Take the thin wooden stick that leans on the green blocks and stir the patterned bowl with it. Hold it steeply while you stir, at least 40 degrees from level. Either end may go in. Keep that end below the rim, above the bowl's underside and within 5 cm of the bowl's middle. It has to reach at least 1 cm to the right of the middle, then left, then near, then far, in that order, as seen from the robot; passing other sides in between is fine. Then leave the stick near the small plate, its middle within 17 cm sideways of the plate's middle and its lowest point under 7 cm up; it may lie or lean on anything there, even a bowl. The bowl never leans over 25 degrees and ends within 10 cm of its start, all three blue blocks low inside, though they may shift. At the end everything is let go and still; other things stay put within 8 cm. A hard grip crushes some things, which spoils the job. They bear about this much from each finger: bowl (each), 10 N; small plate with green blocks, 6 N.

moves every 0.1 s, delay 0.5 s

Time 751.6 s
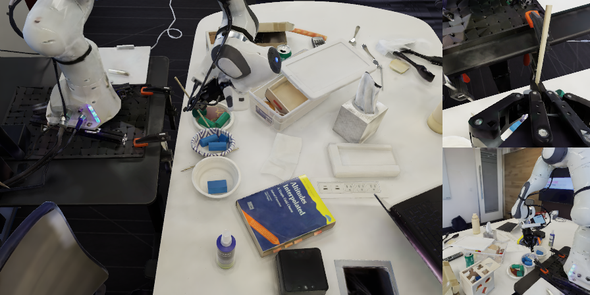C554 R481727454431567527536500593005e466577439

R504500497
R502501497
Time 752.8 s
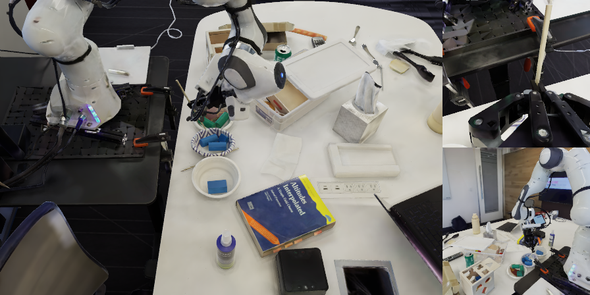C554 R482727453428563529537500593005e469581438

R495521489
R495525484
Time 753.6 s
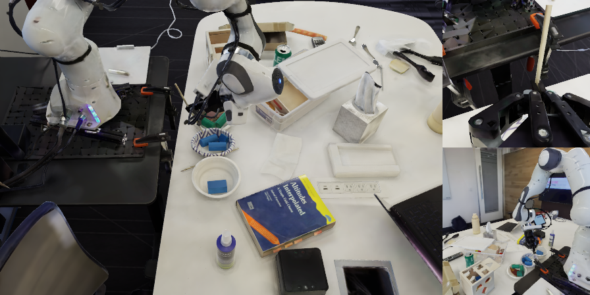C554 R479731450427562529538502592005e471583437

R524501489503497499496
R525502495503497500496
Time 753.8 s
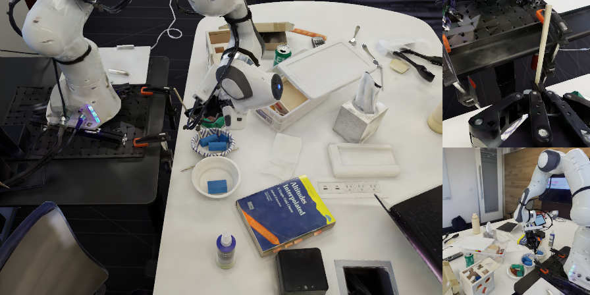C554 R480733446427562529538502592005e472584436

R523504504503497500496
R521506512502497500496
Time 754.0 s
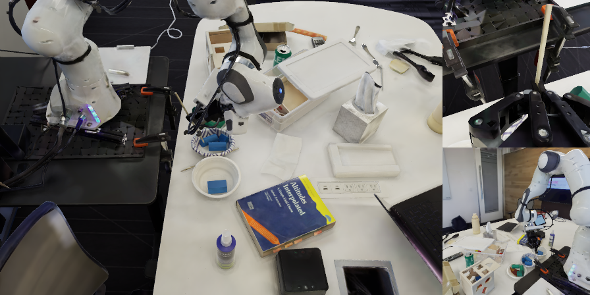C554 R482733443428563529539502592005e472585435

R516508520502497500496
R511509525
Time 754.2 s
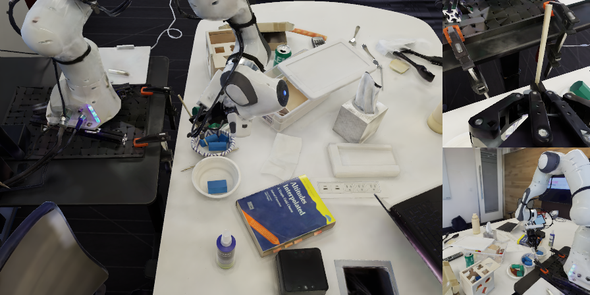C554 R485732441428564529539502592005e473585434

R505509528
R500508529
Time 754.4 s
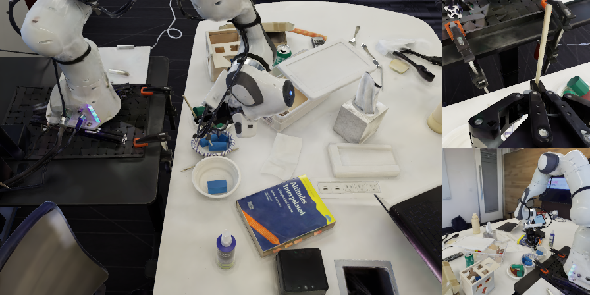C554 R489731441428564529539502592005e474586434

R494508528
R490508527
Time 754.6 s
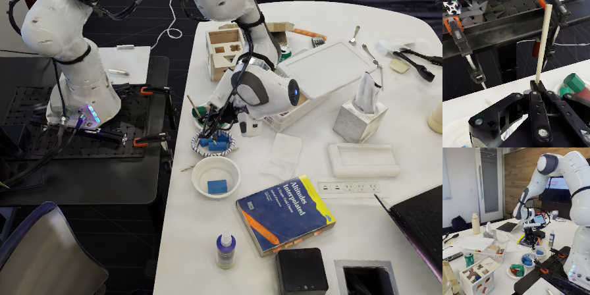C554 R491732442428564528537501593005e475588435

R483509521
R477509517501503498496
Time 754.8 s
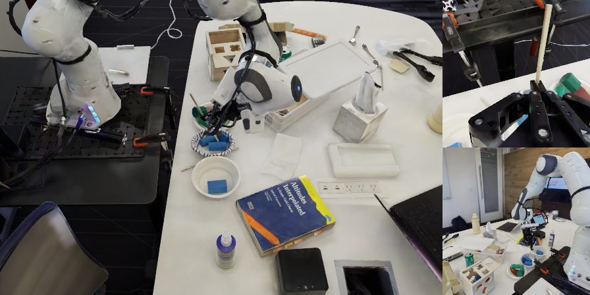C554 R492733446427563527535501594005e476588436

R474507507501503498496
R474504500501503498496
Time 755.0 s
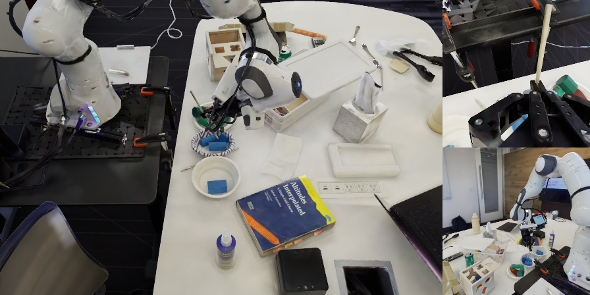C554 R492733450427563526535501594005e476589437

R478499492501502497496
R482496485501502496496
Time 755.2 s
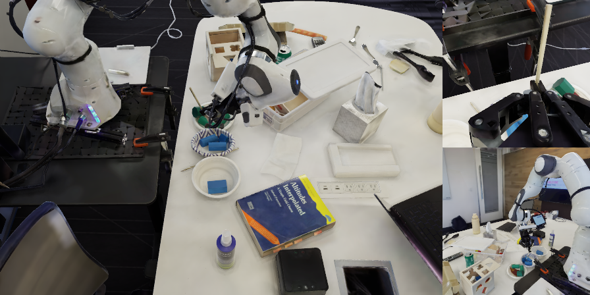C554 R490734453426562526534501594005e476589438

R488494479502502496496
R492494475502501496496
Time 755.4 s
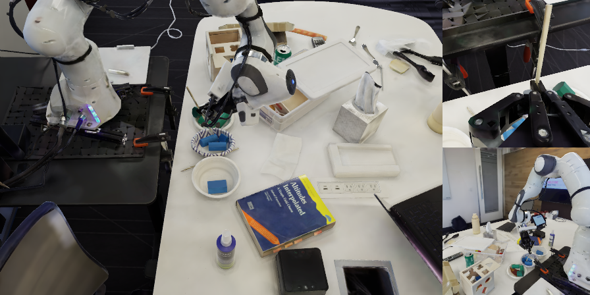C554 R486735454426561526535502594005e476589439

R499494473502500496496
R502494473502499496496
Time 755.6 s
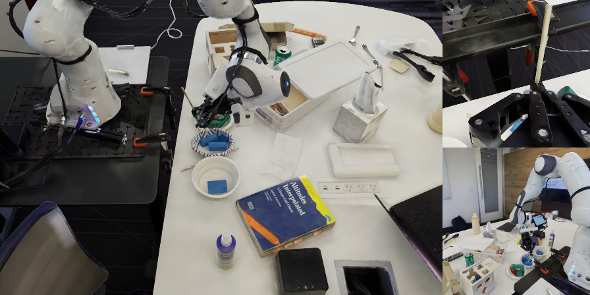C554 R483736453425561526535503594005e476589438

R509493477502498497496
R515493480502497497496
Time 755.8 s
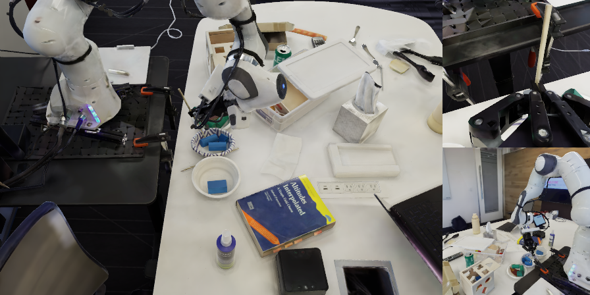C554 R481735450425561527537503593005e475588438

R521494487502497498496
R524495493502497499496
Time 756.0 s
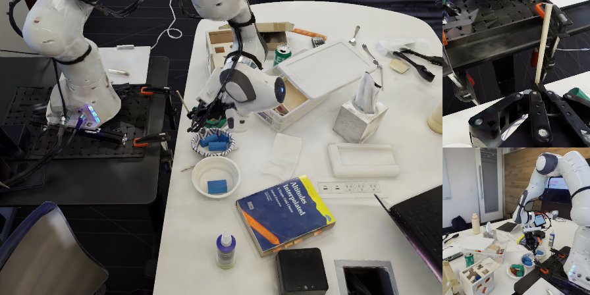C554 R481735447426561529538503592005e474587436

R523498501502497499496
R522502508502498500496
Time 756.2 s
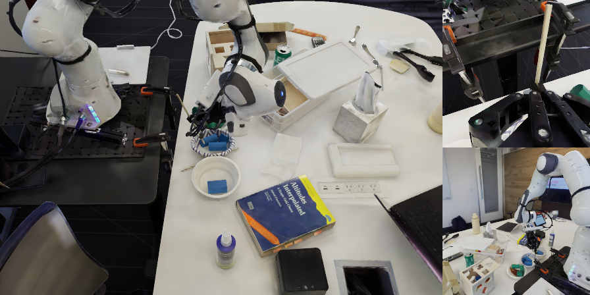C554 R482734443427562529539502592005e474586435

R516506517502498500496
R513508523
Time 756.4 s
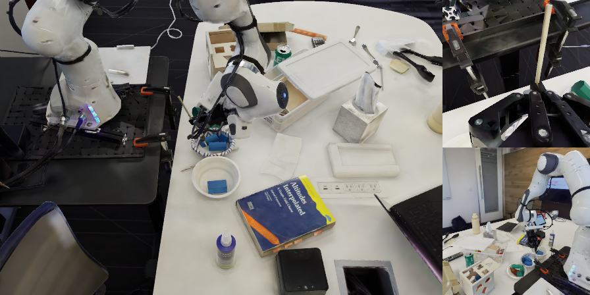C554 R485733441428563529539502592005e474586435

R512502526
R514494526
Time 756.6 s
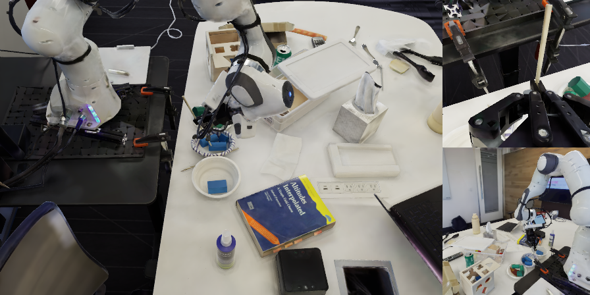C554 R488732441428564529538502592005e474587435

R516490527497500495496
R518489527492499489496
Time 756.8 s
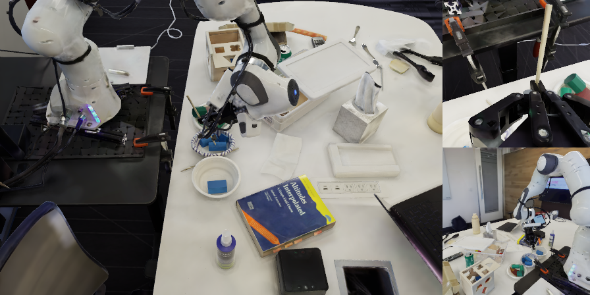C554 R491732442428564528537501593005e475587435

R519491527488499482496
R518492527486498478496
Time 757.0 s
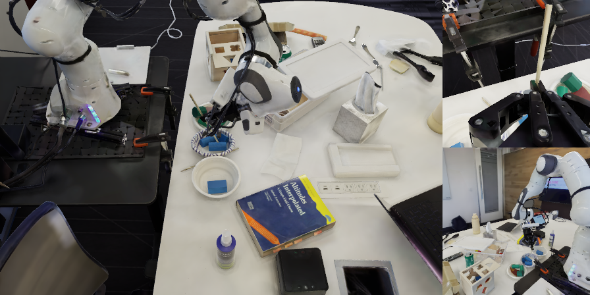C554 R492732445428564527536501593005e475588436

R515495524486498476496
R514498519486498475496
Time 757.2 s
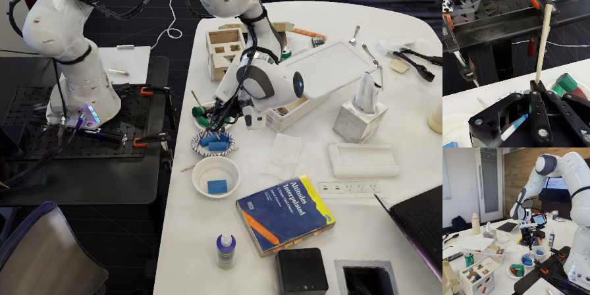C554 R494731448428564526535502594005e475588438

R516505515487498474496
R519510512488498473496
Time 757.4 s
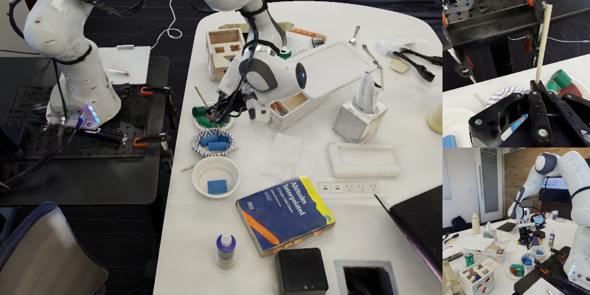C554 R499731452432570522535505594005e474586441

R522518510490498472496
R524524509492498472496
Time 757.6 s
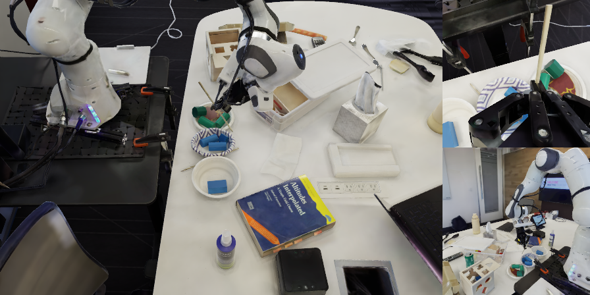C554 R503730457440578516535508593005e470582445

R521531507495499474496
R519537505497499475496
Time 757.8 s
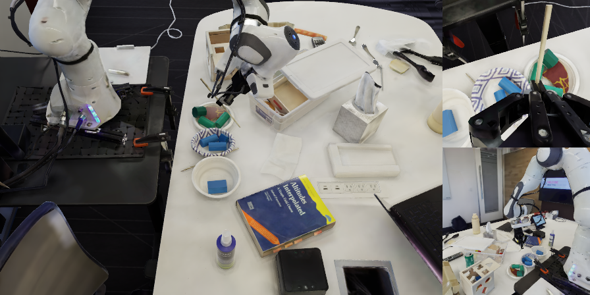C554 R507731460450586510535510593005e467578449

R514535502498499480496
R511540501499499482496
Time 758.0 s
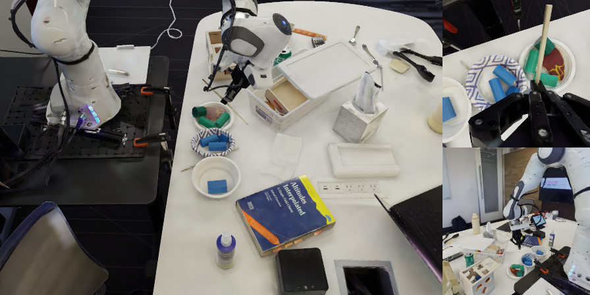C554 R511734462463593504536510593005e465577451

R510544501500499482496
R509544501501499483496
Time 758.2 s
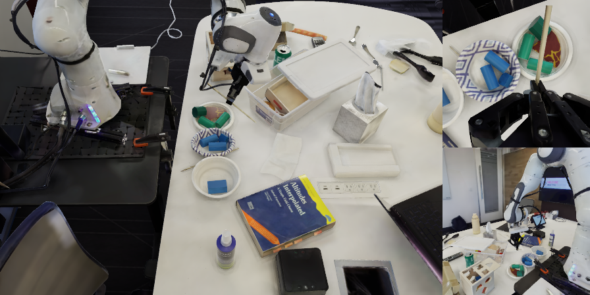C554 R515737464477597501537508593005e465577454

R505547500500499488496
R504549501500499493496
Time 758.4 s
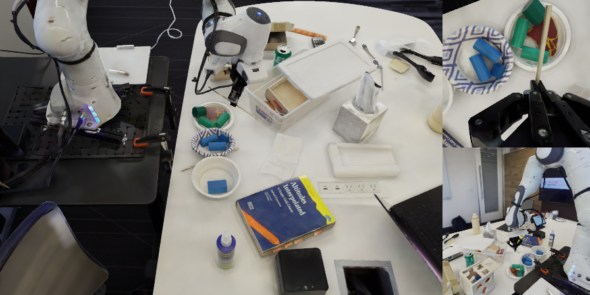C554 R518743465488599501538504592005e468580456

R505542503500499496496
R508535503501499497496
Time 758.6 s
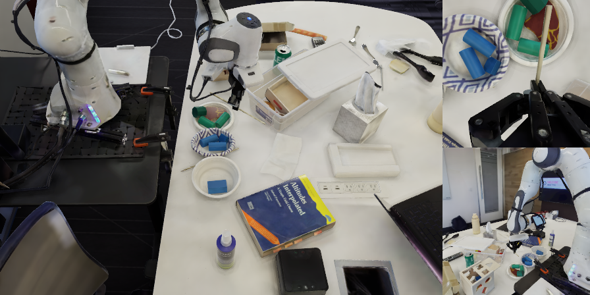C554 R520748466497600500538501592005e471584457

R508523503501499498520
R506513502501499498520
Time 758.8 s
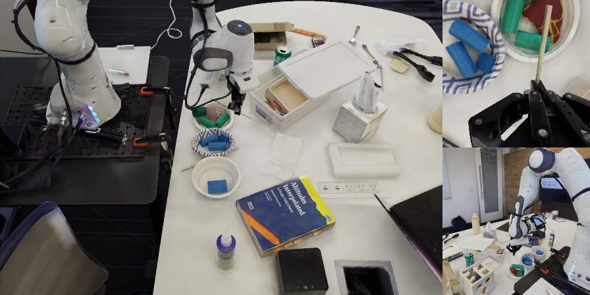C554 R521754465504600500538498592005e476589459

R505506502501499498519
R504503502501499498509
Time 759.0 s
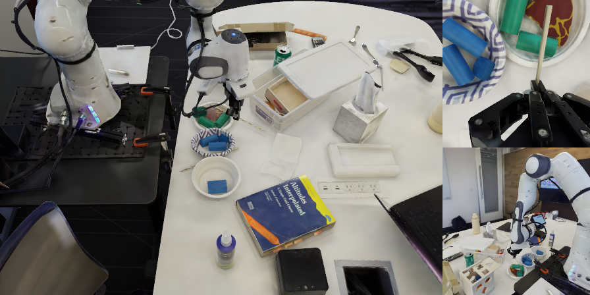C554 R520761465505600500538498592005e479595460

R503502502
R502502502
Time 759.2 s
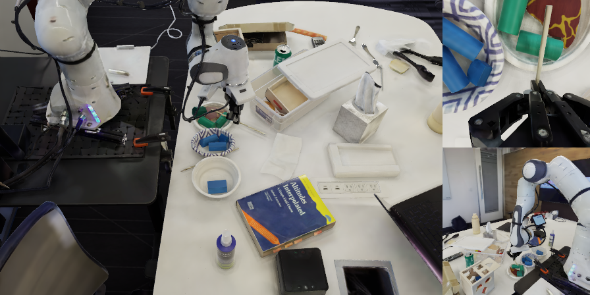C554 R521765465505600500538498593005e481599460

R501502502
R500502501
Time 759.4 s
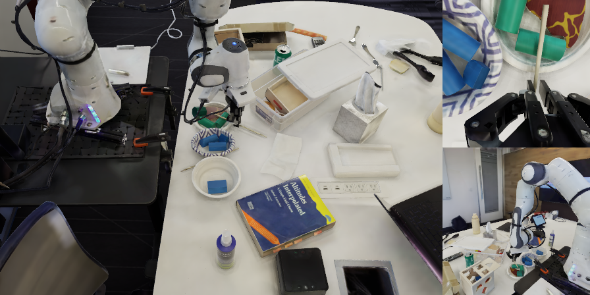C554 R522766466505600500538498593024e482600460

hold
hold
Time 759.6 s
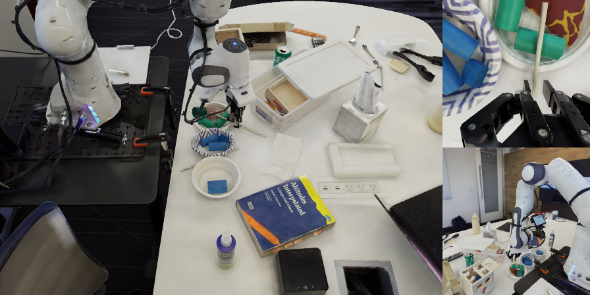C554 R522766466505600500538498593024e482600460

hold
R499487500
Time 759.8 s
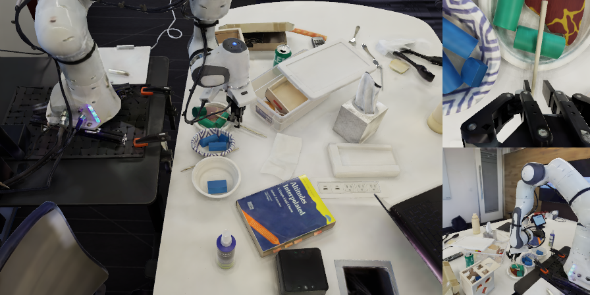C554 R522766466506600500537498593024e483601460

R498474500
R496452500
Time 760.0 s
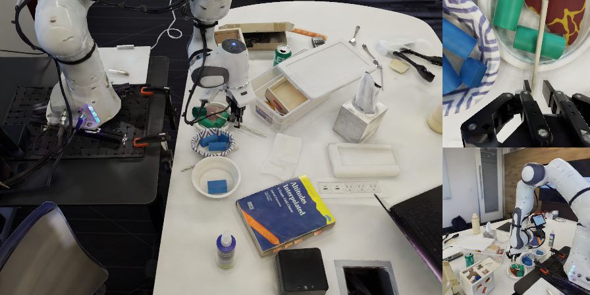C554 R522767466507600500537497593024e483601460

R492432499
R487421498500500502540
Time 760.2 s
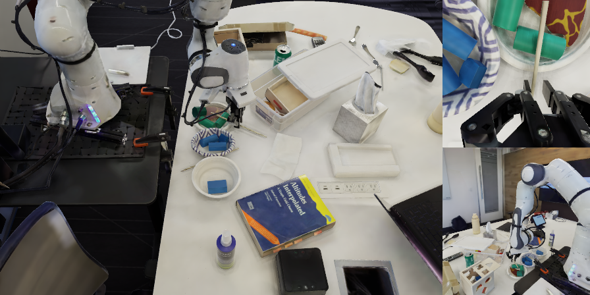C554 R522767466507600501537497593024e483601460

R483416497499500502540
R481436497499500503540
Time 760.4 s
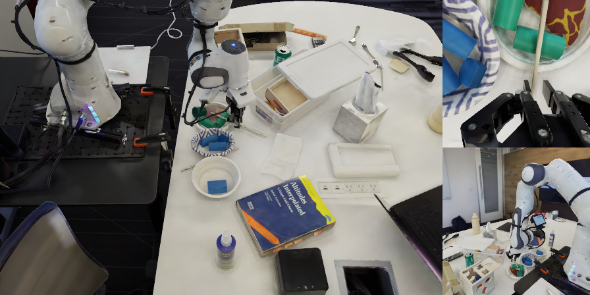C554 R523766466507600501537496593024e482600460

R480458496499500503540
R481478497499500503540
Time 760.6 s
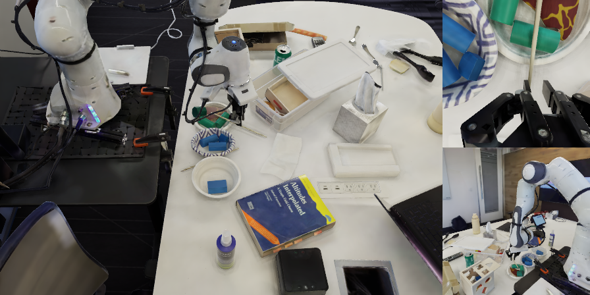C554 R525760466509600501537495593024e480595459

R483490497499500503535
R486495497499500503526
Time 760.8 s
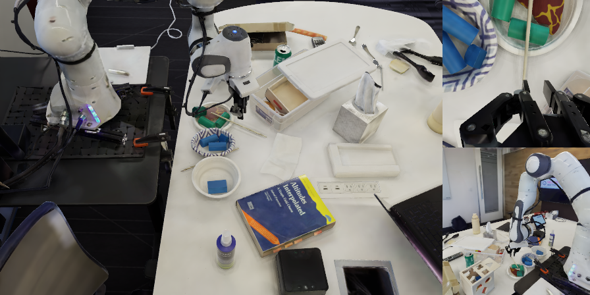C554 R525750467509600502537495593036e474587458

R489495498499500502517
R492494498499500502508
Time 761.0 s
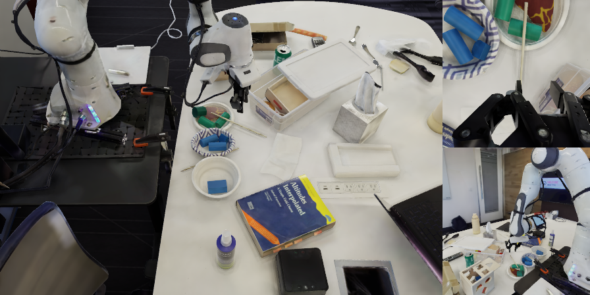C554 R525742467509600502537495593054e468581457

R495494499
R498495500
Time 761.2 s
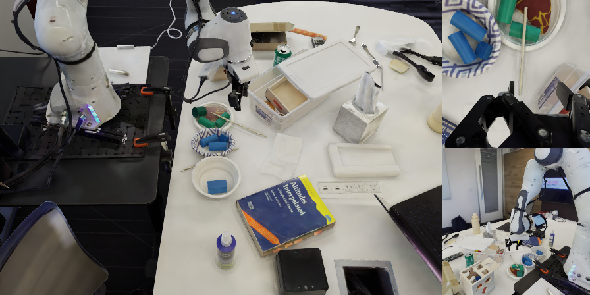C554 R523740466509600502537495593072e467579457

R499497500
hold
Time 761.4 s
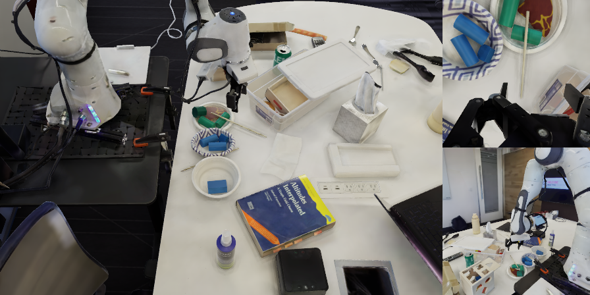C554 R522741466508600502537496593089e466578457

hold
R501502499
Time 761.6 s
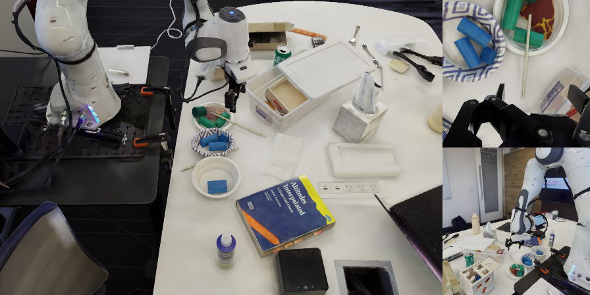C554 R521740466507600501537497593088e465578457

R501502500
R501502500
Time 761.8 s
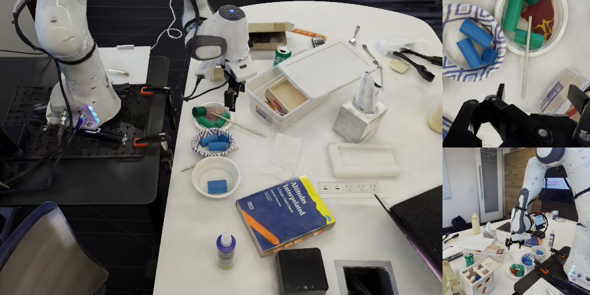C554 R520739466507600501537497593088e464577457

R501502500
R501502500
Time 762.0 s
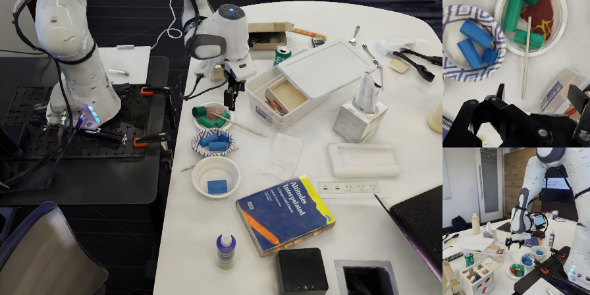C554 R520739466507600501538497593088e464577457

R501502500
R501502500
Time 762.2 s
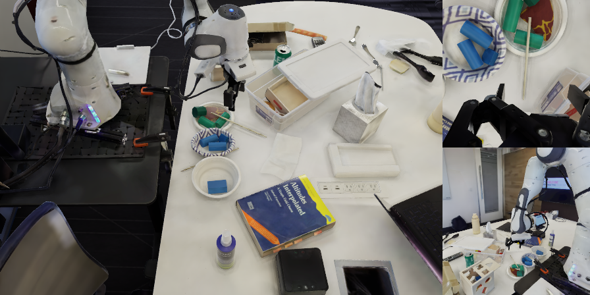C554 R520739466507600501538497593088e464577457

R501502500
R501502500
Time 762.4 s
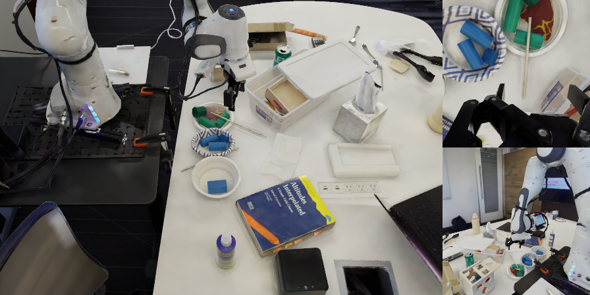C554 R520739466507600501538497593088e464577457

R501502500
R502502500
